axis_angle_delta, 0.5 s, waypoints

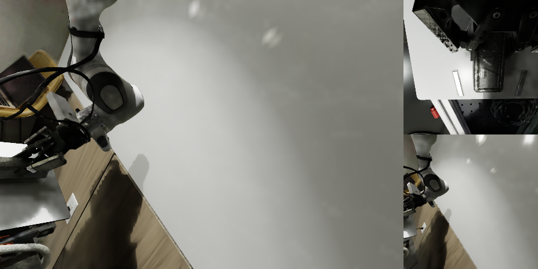R 321 41 91, -63 0 -77, -3 -100 2, 49. Camera 149 -445 511, 84 49 -24, 53 -66 53

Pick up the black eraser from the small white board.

position: 0.1 0.0 -0.2; rotation: 0.17 -0.82 -0.55 1.0; gripper: 0.9
